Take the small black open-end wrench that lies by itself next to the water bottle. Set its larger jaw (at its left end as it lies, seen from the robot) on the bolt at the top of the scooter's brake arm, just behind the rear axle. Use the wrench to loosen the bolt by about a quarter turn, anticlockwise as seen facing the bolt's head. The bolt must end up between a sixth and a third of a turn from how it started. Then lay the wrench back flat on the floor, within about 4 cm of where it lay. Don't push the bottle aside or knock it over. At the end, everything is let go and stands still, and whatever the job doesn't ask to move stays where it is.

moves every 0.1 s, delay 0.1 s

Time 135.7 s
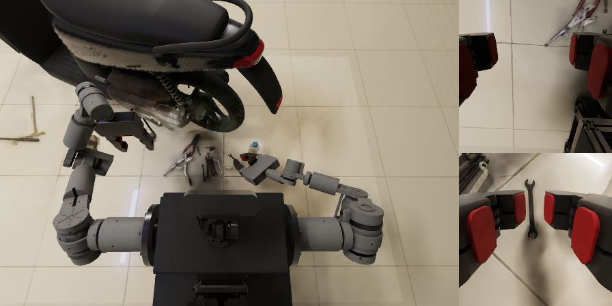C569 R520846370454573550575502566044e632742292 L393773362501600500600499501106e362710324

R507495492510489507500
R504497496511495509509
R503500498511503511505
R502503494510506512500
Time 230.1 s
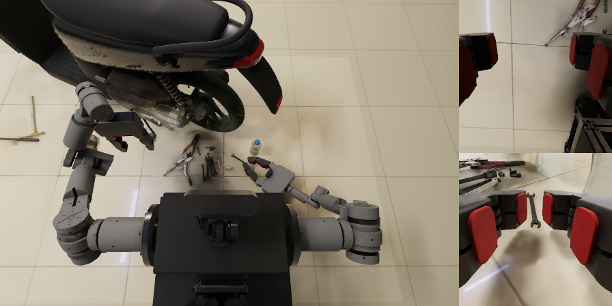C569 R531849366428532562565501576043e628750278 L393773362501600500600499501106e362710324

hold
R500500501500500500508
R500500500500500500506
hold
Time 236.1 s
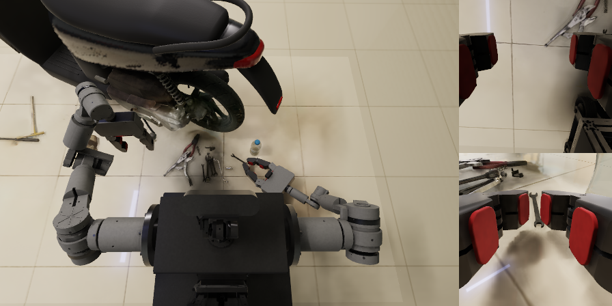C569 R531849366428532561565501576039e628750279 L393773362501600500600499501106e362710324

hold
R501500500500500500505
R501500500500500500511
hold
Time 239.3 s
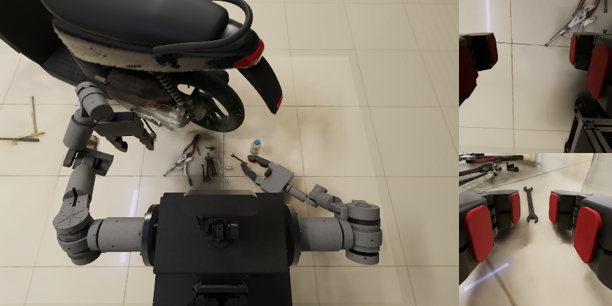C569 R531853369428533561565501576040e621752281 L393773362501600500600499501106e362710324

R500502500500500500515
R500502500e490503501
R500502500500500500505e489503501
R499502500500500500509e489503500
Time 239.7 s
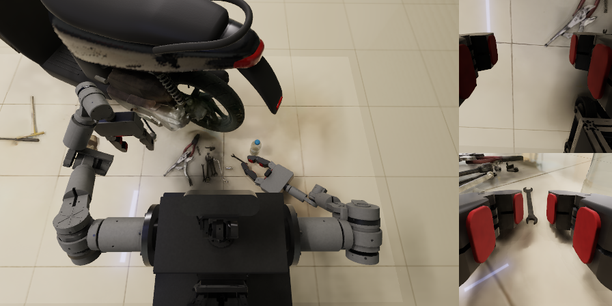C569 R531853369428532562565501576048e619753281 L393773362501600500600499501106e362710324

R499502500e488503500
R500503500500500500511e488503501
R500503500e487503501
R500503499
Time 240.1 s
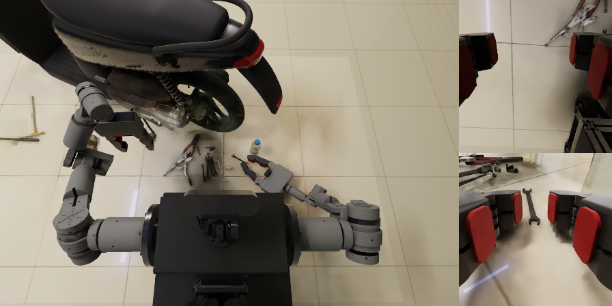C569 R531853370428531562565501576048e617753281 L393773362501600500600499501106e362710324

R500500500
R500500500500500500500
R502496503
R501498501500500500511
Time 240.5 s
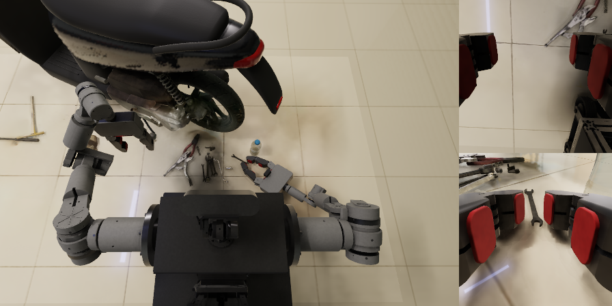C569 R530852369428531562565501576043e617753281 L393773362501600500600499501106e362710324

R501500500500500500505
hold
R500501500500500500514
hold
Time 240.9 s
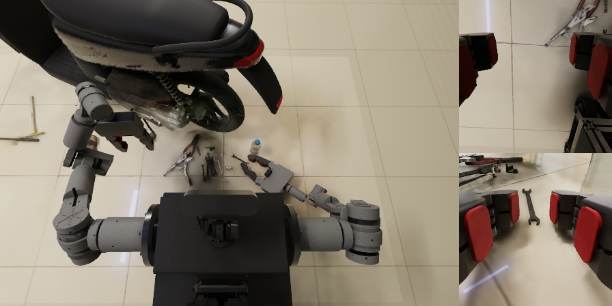C569 R531852370428531562565501576052e617753280 L393773362501600500600499501106e362710324

hold
R500500500500500500517
hold
R501500500500500500508
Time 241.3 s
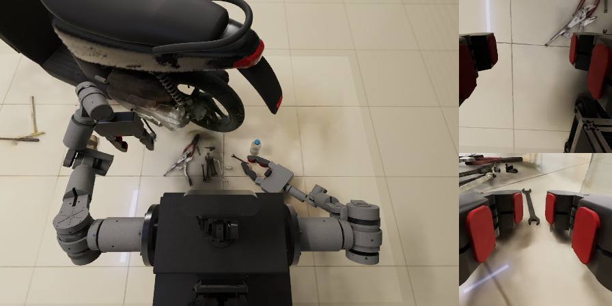C569 R531853370428531562565501576044e617753280 L393773362501600500600499501106e362710324

R500500500500500500508
hold
R500500500500500500513
hold
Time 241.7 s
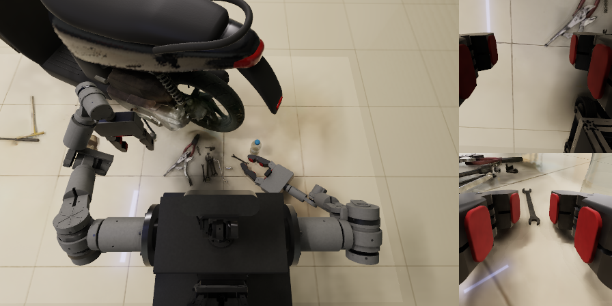C569 R531853370428531562565501576053e617753280 L393773362501600500600499501106e362710324

hold
R500500500500500500514
hold
R500500500500500500505
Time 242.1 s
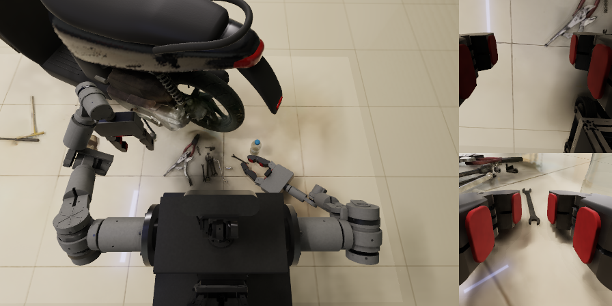C569 R531853370428531562565501576044e617753280 L393773362501600500600499501106e362710324

R500500500500500500512
hold
R500500500500500500511
hold
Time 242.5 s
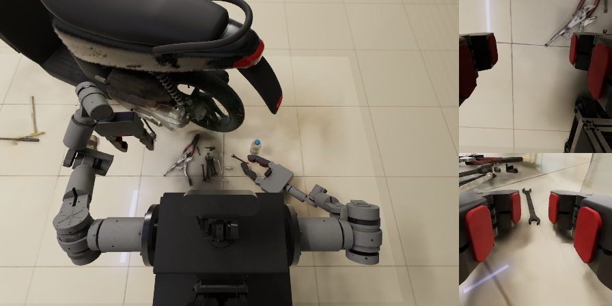C569 R531853370428531562565501576052e617753280 L393773362501600500600499501106e362710324

hold
R500500500500500500513
hold
hold
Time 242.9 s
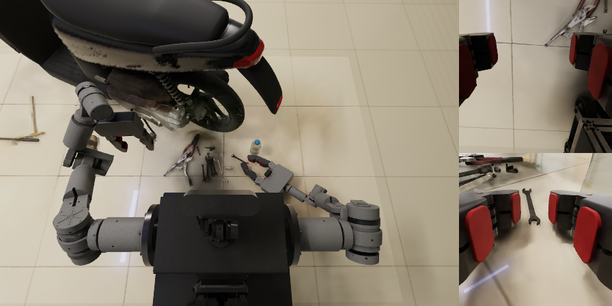C569 R531853370428531562565501576042e617753280 L393773362501600500600499501106e362710324

R500500500500500500517
hold
R500500500500500500508
R500500500500500500507
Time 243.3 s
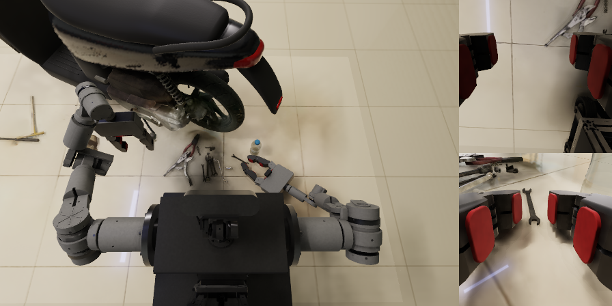C569 R531853370428531562565501576050e617753280 L393773362501600500600499501106e362710324

hold
R500500500500500500513
hold
hold
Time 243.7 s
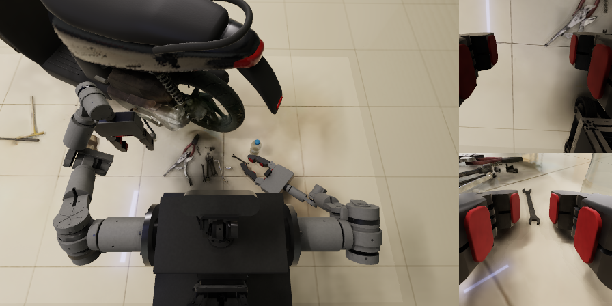C569 R531853370428531562565501576041e617753280 L393773362501600500600499501106e362710324

R500500500500500500513
hold
R500500500500500500505
R500500500500500500513
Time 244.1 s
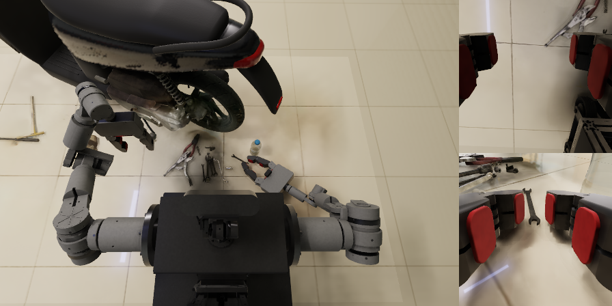C569 R531853369428531562565501576047e617753280 L393773362501600500600499501106e362710324

hold
R500500500500500500511
hold
hold
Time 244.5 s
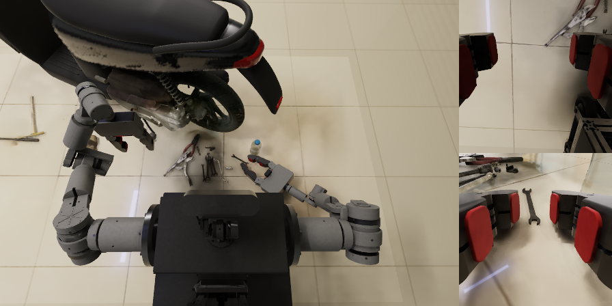C569 R531853369428531562565501576043e617753280 L393773362501600500600499501106e362710324

R500500500500500500514
R502498499
R503496498
R503497498500500500516
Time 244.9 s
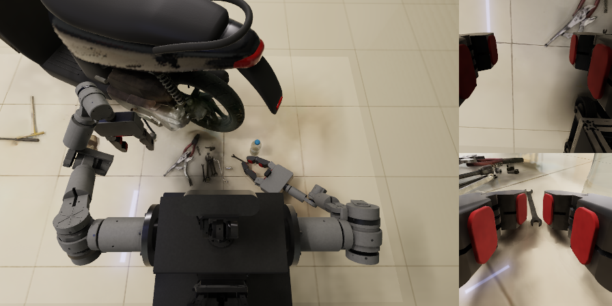C569 R530852369428531562565502576044e618753280 L393773362501600500600499501106e362710324

R504500499
R503500498500500500507
R501500498500500500511
R501500499
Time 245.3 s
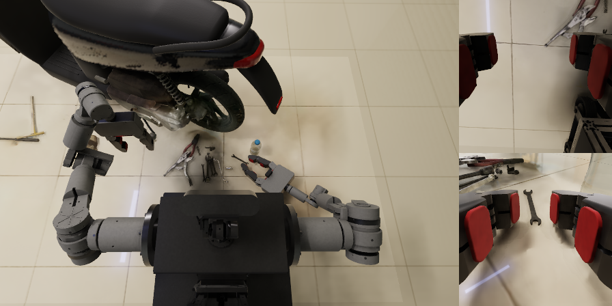C569 R532851368428531562565501576045e620752280 L393773362501600500600499501106e362710324

R502500498500500500513
R502500498
hold
R500500500500500500513
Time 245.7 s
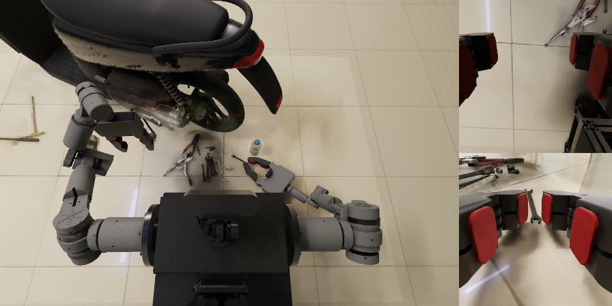C569 R532851368428531562565501576042e621752280 L393773362501600500600499501106e362710324

hold
hold
R500500500500500500517
hold
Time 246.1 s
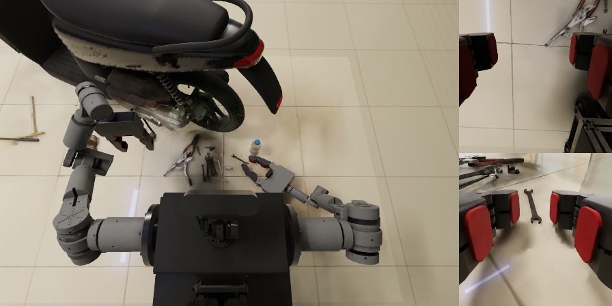C569 R532851368428531562565501576048e621752280 L393773362501600500600499501106e362710324

R500500500500500500507
R500500500500500500508
hold
R500501500500500500512
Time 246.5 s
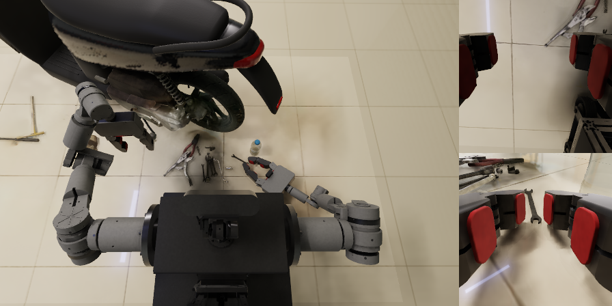C569 R532851368428531562565501576044e621752280 L393773362501600500600499501106e362710324

R500501500
R500502500
R500502500500500500514
hold
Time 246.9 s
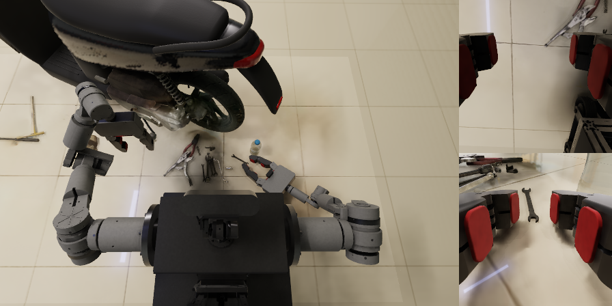C569 R533852368428531562566501575052e620753280 L393773362501600500600499501106e362710324

R500501500
R500502500500500500516
R500502500
R499502500500500500508
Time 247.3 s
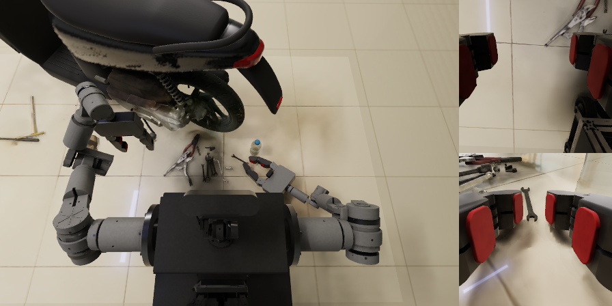C569 R533852369428531562566500575045e619753280 L393773362501600500600499501106e362710324

R499501500500500500507
R500501500
R500502500500500500513
R500502500
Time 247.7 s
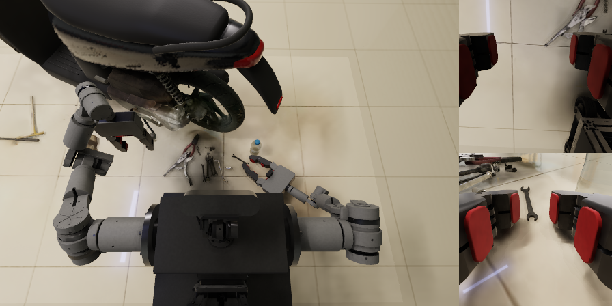C569 R534853369428531563566500575052e618753280 L393773362501600500600499501106e362710324

R499501500
R500502499500500500516
R500502499
R499501499500500500510
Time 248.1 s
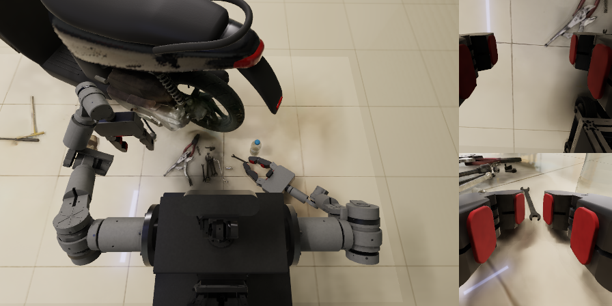C569 R533853369428530563566501575043e615754280 L393773362501600500600499501106e362710324

R500502500
R501503500
R500503500
R500500500
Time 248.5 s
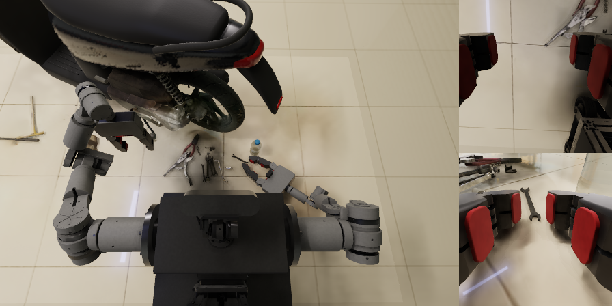C569 R533853369428530563566501575047e614754280 L393773362501600500600499501106e362710324

hold
R502501500
R501500500500500500505
hold
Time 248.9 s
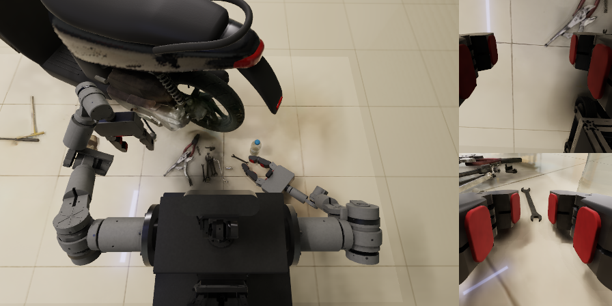C569 R533853369428530563566501575049e615754280 L393773362501600500600499501106e362710324

hold
R500501500500500500514
hold
R499500500500500500511
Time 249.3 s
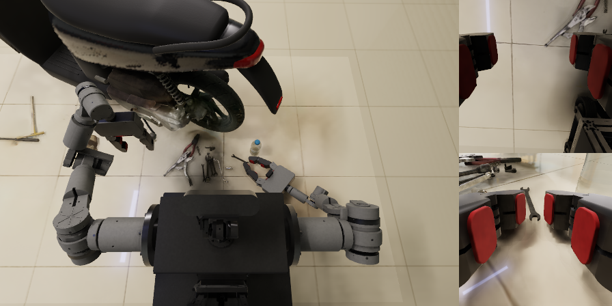C569 R533853369428530563566501575043e615754280 L393773362501600500600499501106e362710324

hold
hold
hold
hold
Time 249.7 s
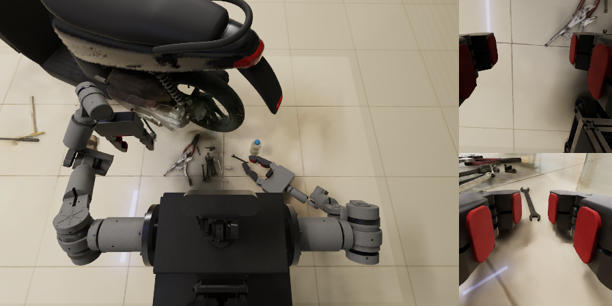C569 R533853369428530563566501575048e615754280 L393773362501600500600499501106e362710324

hold
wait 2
R500499500
R501497500500499498500
R501498500500499497500e524493502
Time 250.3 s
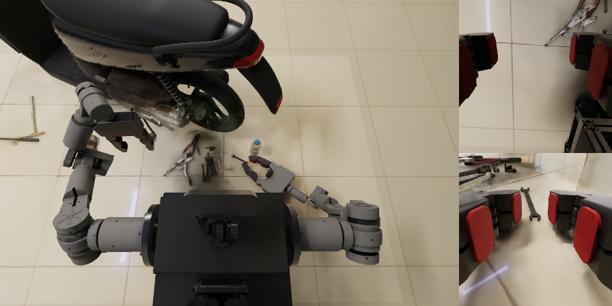C569 R532853368428531562566501575048e616754280 L393773362501600500600499501106e362710324

R503500500501499497500
hold
hold
R500500501500500500514
